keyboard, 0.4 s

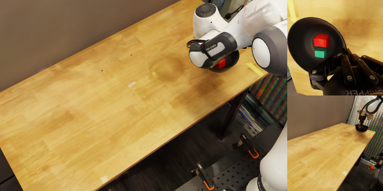R 265 1091 903, 17 98 14, -77 22 -60, 4. Camera 1181, 0 83 56, 100 0 0

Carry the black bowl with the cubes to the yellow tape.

> d17 f16 w23 e1 x4
